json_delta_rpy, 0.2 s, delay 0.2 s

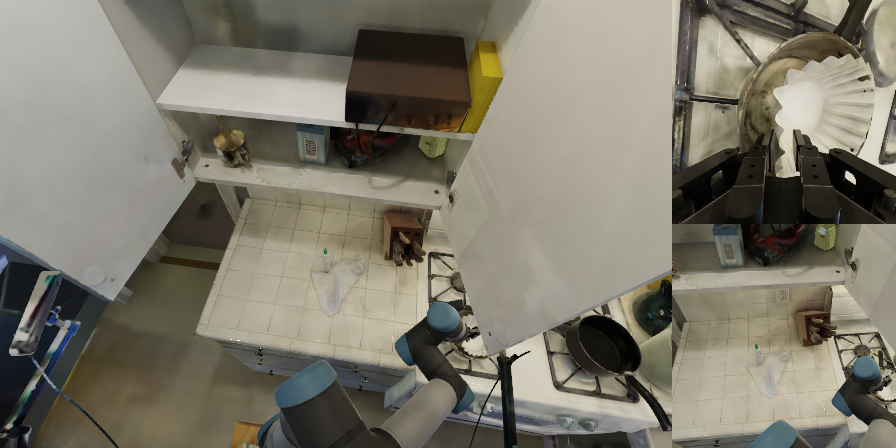R 471 -416 86, 8 -47 -88, 16 -87 48, 18. Camera 155 -43 1186, 53 8 -84, 15 -99 0

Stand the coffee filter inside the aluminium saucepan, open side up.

{"arm": {"position": {"x": -1.3, "y": 5.4, "z": 10.4}}}
